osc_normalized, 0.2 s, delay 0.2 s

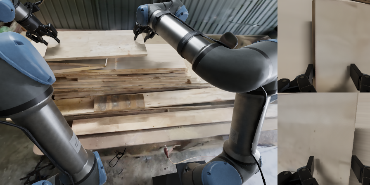R 750 -83 359, 10 35 -93, 15 -93 -33, 62. L 714 410 354, 18 -32 -93, 6 -94 33, 62. Camera 25 43 849, 55 -13 -82, -10 -99 9

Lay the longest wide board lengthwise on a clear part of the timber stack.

[-0.001, -0.080, -0.002, 0.000, 0.000, 0.000, -0.41, 0.004, -0.074, -0.001, 0.000, 0.003, -0.009, -0.41]
